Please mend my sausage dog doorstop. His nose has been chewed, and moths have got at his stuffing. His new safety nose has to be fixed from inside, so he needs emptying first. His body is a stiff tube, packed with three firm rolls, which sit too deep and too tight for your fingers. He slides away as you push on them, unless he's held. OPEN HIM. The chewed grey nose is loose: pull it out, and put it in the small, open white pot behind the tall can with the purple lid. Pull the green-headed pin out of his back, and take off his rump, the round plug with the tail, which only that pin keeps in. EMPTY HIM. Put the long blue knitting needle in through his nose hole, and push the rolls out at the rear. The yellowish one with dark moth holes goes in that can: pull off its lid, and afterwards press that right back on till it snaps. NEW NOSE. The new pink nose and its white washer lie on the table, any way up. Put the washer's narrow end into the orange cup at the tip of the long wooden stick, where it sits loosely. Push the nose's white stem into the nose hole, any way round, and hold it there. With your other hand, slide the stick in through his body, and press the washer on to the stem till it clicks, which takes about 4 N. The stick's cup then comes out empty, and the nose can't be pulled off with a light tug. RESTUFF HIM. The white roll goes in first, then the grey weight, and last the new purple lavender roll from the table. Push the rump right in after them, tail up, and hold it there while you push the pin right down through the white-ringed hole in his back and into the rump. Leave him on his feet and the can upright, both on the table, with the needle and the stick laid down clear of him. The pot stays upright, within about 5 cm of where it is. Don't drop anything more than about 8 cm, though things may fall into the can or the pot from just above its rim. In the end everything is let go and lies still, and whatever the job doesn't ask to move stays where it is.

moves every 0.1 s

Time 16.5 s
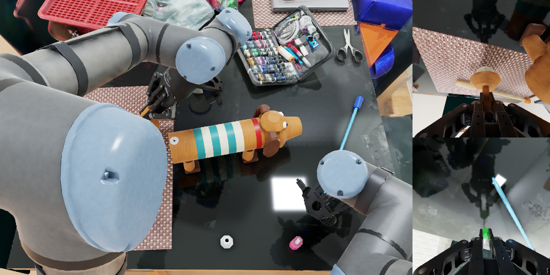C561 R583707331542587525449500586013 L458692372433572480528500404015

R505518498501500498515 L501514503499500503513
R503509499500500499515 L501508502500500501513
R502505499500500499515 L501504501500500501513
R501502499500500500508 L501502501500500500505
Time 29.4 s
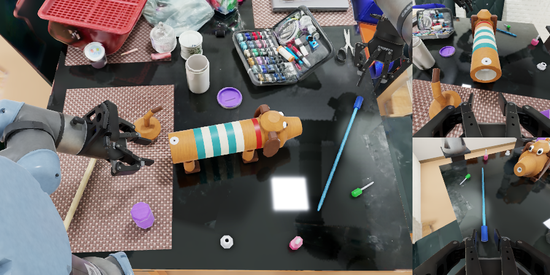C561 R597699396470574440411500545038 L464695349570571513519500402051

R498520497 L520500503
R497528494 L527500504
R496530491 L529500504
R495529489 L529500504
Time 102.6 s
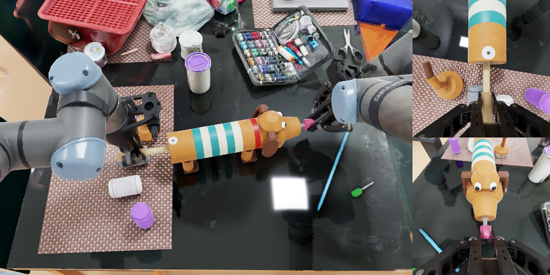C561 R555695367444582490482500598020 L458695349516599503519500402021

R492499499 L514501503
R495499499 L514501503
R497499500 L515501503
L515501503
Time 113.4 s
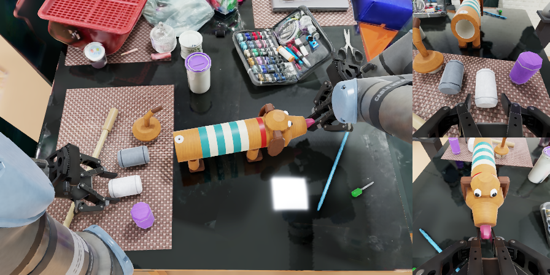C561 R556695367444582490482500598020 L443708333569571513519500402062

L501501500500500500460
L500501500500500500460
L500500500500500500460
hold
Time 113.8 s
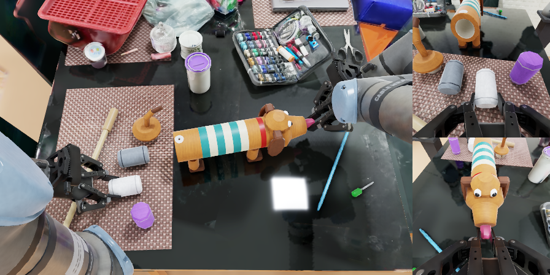C561 R556695367444582490482500598020 L443708333569571513519500402044

L500500500500500500460
L500500500500500500460
L500500500500500500460
L500494500500500500460
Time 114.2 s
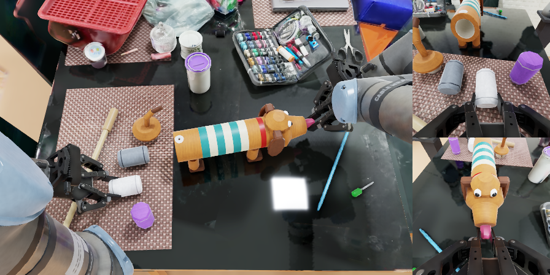C561 R556695367444582490482500598020 L443708333569571513519500402042

L500488500
L503474503
L506462507
L520462520
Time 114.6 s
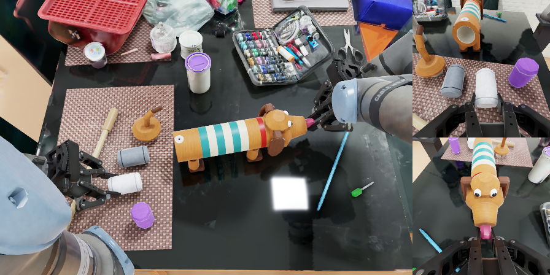C561 R556695367444582490482500598020 L444703333570571513519500402042

L533464532
L543473542
L550480548
L544487542
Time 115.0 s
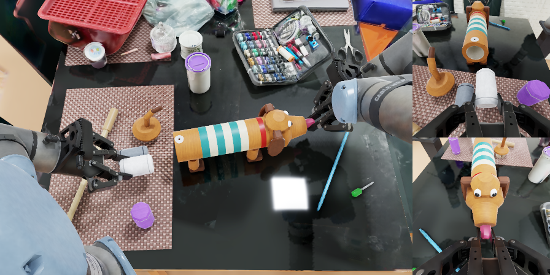C561 R556695367444582490482500598020 L453696342569571513519500402042

L537491535
L525494523
L515496514
L508498508
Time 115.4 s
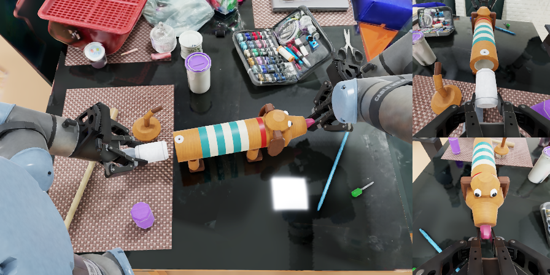C561 R556695367444582490482500598020 L460695348569571513519500402042

L504499504
L502499503
hold
hold
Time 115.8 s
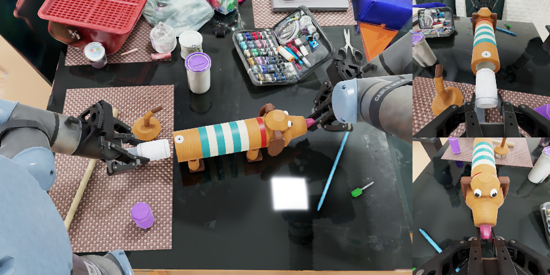C561 R556695367444582490482500598020 L461695349569571513519500402042

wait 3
L505501500
L510502500500501500490
L519502502
L527502502
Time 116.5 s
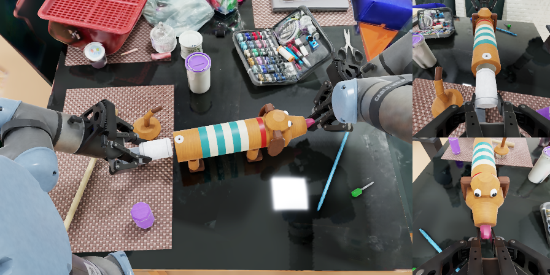C561 R556695367444582490482500598020 L463695350569571513518500402042

L532502503
L535501504
L533501504
L531501504
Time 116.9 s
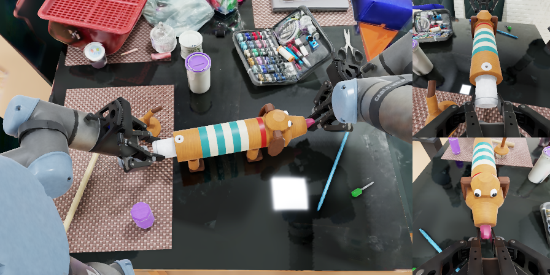C561 R556695367444582490482500598020 L470695351569571513518500402042

L522500503500500499514
L514500501500500499514
L508500501500500500514
L504500500500500500514
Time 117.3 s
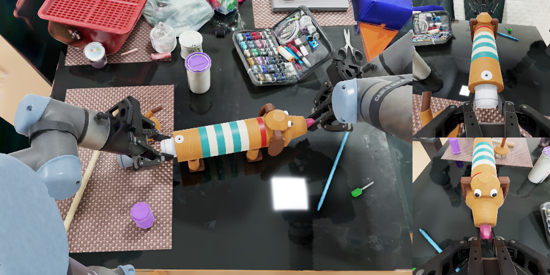C561 R556695367444582490482500598020 L474695352570571513518500402051

L502500500500500500510
hold
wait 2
L496495499
L492490498
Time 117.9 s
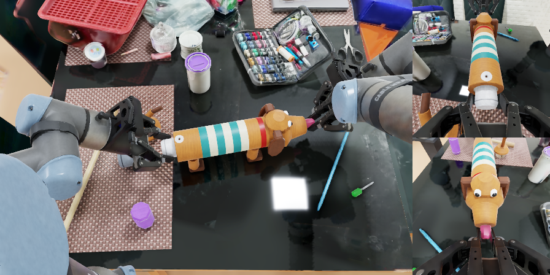C561 R556695367444582490482500598020 L475695352570571513518500402056

L477482497
L464475497
L444485498500500500505
L429497498500500500505
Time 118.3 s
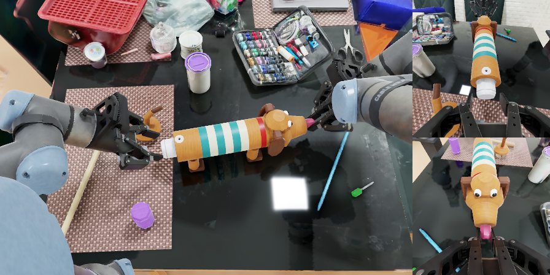C561 R556695367444582490482500598020 L467691351570570513518500402056

L422510499500500500506
L419520500500499500505
L432520500
L445518500
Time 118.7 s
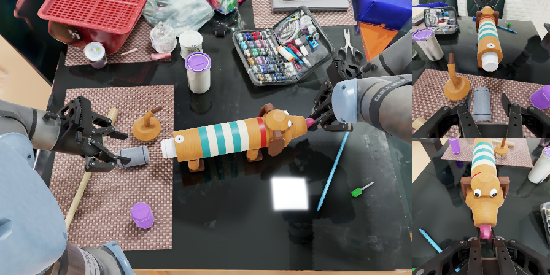C561 R556695367444582490482500598020 L449694351570571513519500402062

L464513500
L478508500
L488504500
L494502500
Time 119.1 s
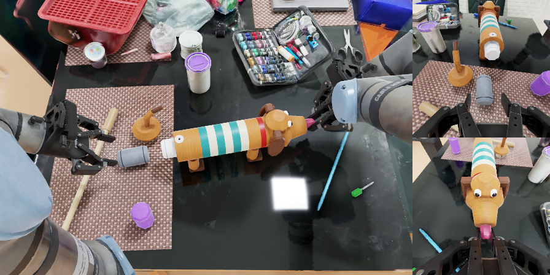C561 R556695367444582490482500598020 L442696351570570513519500402062

L497501500
hold
hold
hold
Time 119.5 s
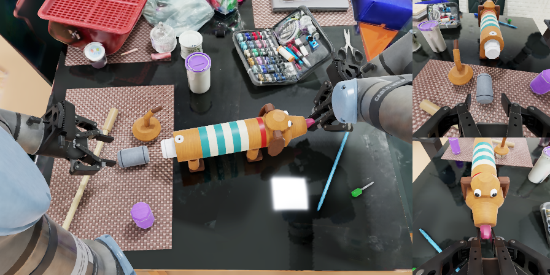C561 R556695367444582490482500598020 L441697351570570513519500402062

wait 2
L501505500
L501510500
L503520501
L506528501
L509529501
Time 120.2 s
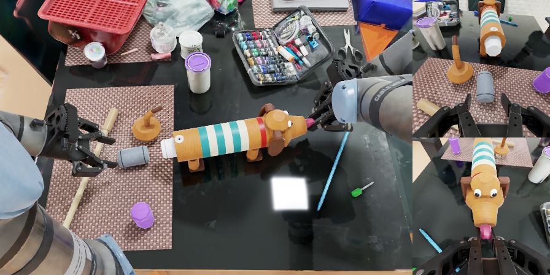C561 R556695367444582490482500598020 L442701351570571513519500402062

L512528502
L514524502
L514520502
L511514501
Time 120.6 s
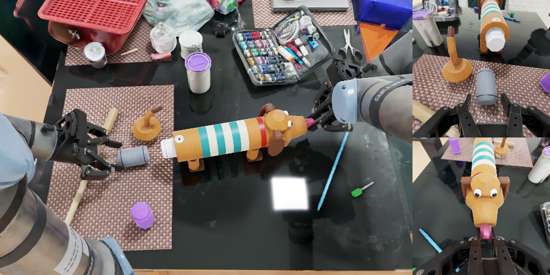C561 R556695367444582490482500598020 L444707352570571513519500402062

L508509500
L505505500
L503503499
L502501499500500500460
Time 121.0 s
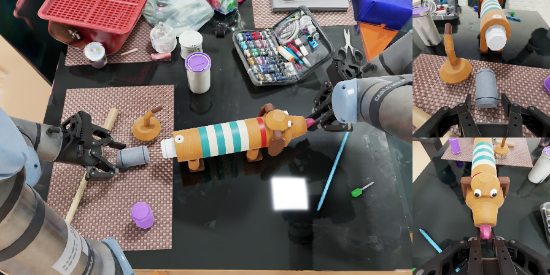C561 R556695367444582490482500598020 L446708352570571513519500402062

L500500499500500500460
L500500500500500500460
L499499500
L499499500500500500460
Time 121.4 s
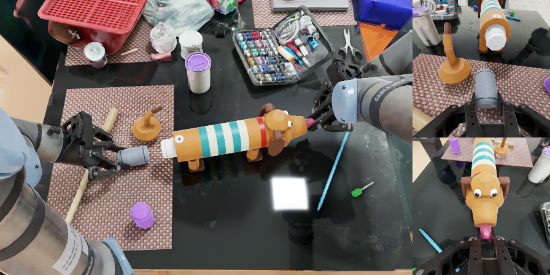C561 R556695367444582490482500598020 L446708352570571513519500402042

L499499500500500500460
L499499500500500500460
L499499501500500500460
hold
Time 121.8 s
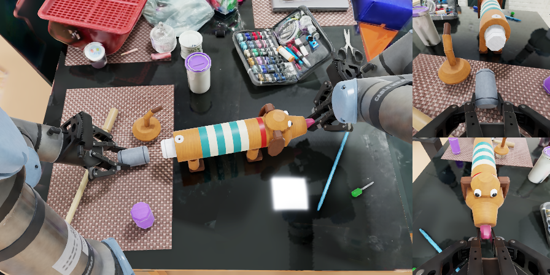C561 R556695367444582490482500598020 L446708352570570513519499402042

hold
L499495501
L499490500
L502477499
L505465497
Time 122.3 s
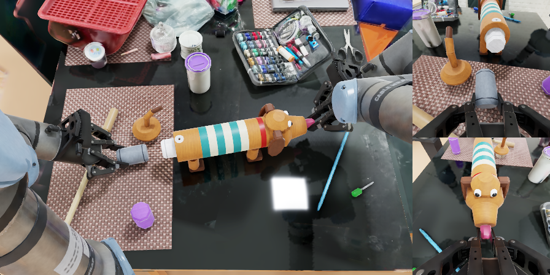C561 R556695367444582490482500598020 L446706352570570513519500402042

L515462493
L524462488
L527471487
L526479487
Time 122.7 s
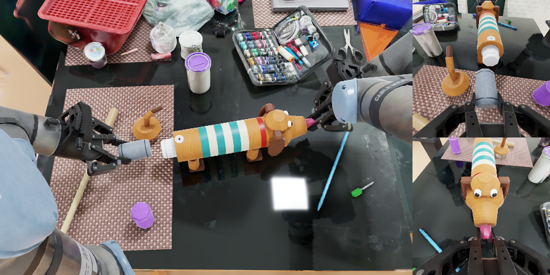C561 R556695367444582490482500598020 L450697350570571513519500402042

L520488490
L513494493
L508497496
L505499497
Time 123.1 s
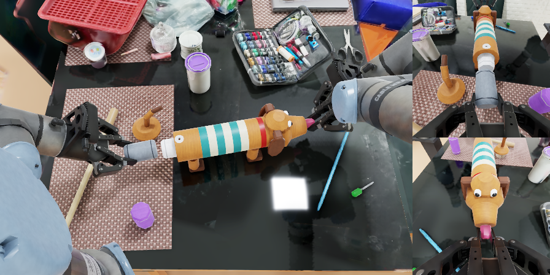C561 R556695367444582490482500598020 L454695348570571513519500402042

L503500498
L503501498
L502501499
hold
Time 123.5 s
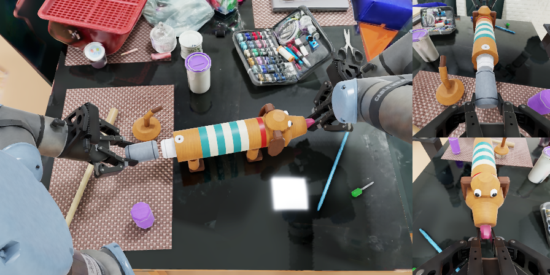C561 R556695367444582490482500598020 L454695348570570513519500402042

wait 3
L506501501500502501490
L512501503500503502490
L521501504500503502490
L528501506500503502490
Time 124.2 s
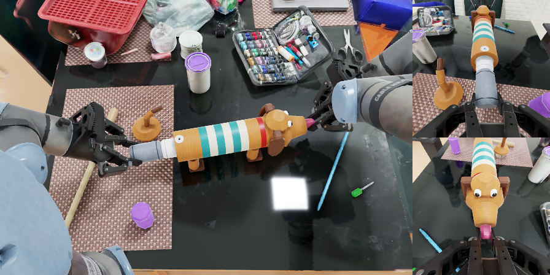C561 R556695367444582490482500598020 L457695348569571512517500401042

L533500507
L536500507
L538499507
L539499507
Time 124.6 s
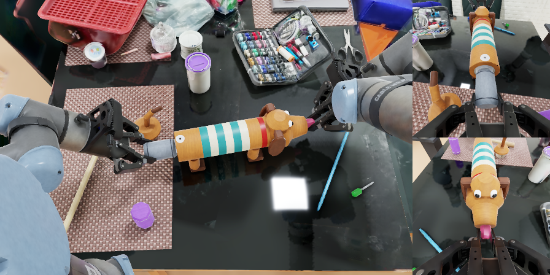C561 R556695367444582490482500598020 L466695350569572511516500401042

L536499507
L533499506
L524499505500500500514
L515499504500500500514
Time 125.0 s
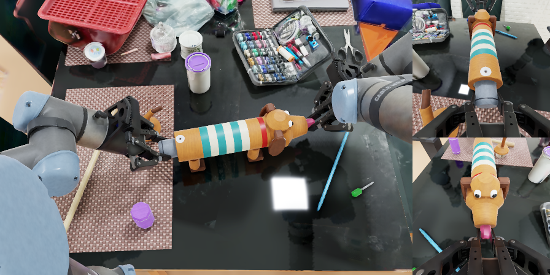C561 R556695367444582490482500598020 L473695351569572511516500401042

L508499502500500500514
L504499502501500500514
L501499501501500500509
hold
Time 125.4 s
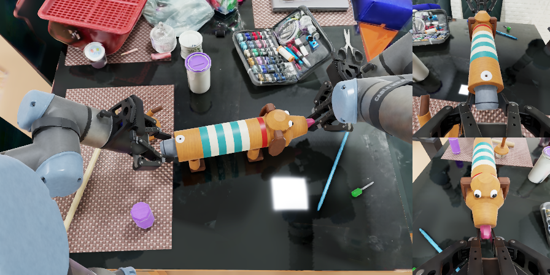C561 R556695367444582490482500598020 L475695352569572511516500401056

hold
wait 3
L495494500
L491489499
L483477494499501504500
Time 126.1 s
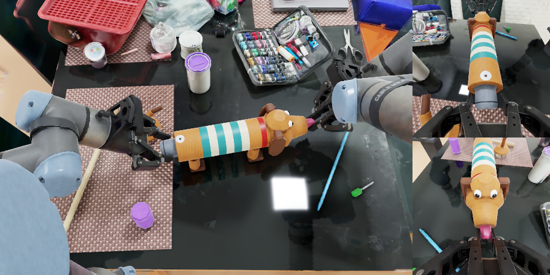C561 R556695367444582490482500598020 L474694351569572511516500401056

L476467490499502508500
L476468479498507520500
L479471470497511531500
L483477461497514541506
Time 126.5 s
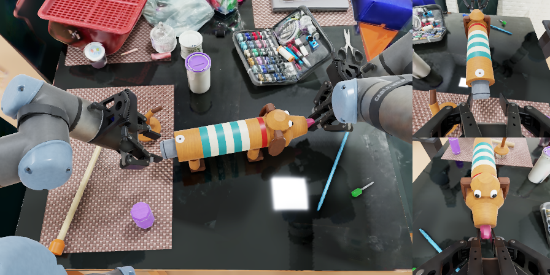C561 R556695367444582490482500598020 L469687347558581507511500401056

L487482456498516548506
L488487455500517552506
L489490454502518554506
L490494455505518554500
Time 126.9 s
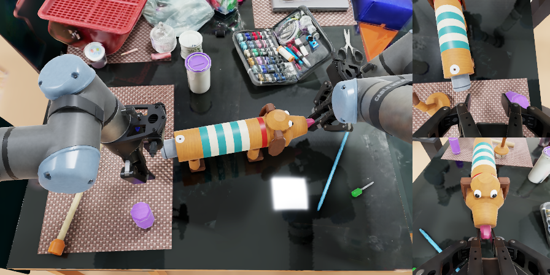C561 R556695367444582490482500598020 L466685335521598498496499400062

L490497456507519555500
L491501457510519554500
L492505458512519554500
L493507460513519551500
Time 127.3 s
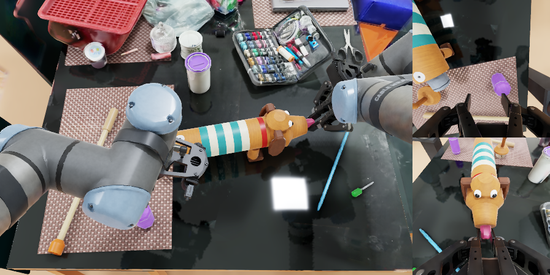C561 R556695367444582490482500598020 L464685324475597504480499402062

L494509462514518548500
L495508469513515539500
L497506476511512530500
L498503485508508520500
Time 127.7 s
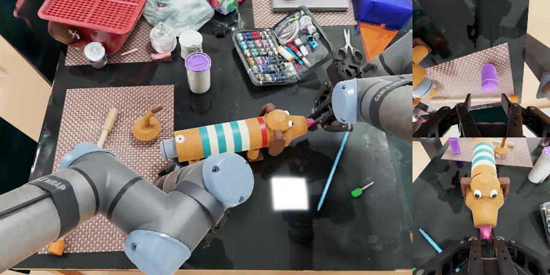C561 R556695367444582490482500598020 L463687316445582518468500405062

L499502491505505512500
L500501496503503506500
L500501498501501503500
hold
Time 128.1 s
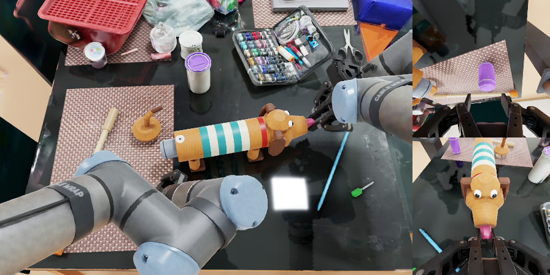C561 R556695367444582490482500598020 L463688315440577523465500406062

hold
hold
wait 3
L500505500
L499510499
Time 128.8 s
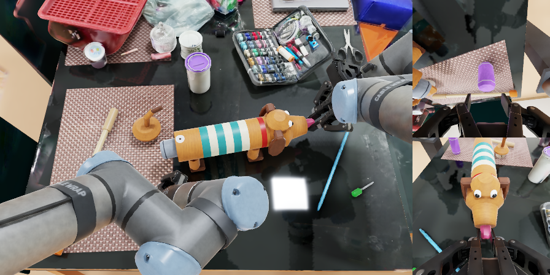C561 R556695367444582490482500598020 L463688315440576523465500406062

L497520499
L494528498
L491530499
L489529501500499500500
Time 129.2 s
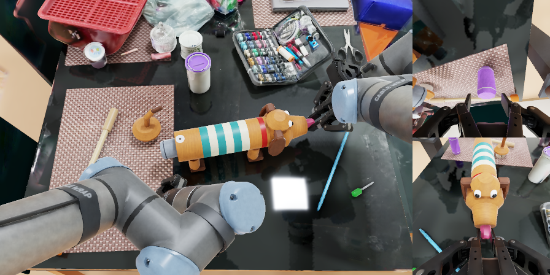C561 R556695367444582490482500598020 L462693314440577523465500406062

L487525502
L487522503
L490515502
L493510501
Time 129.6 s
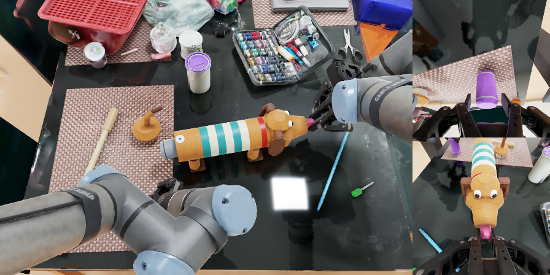C561 R556695367444582490482500598020 L459699315440577522466500406062

L495506500
L497503500
L498502499500500501460
L499501499500500501460
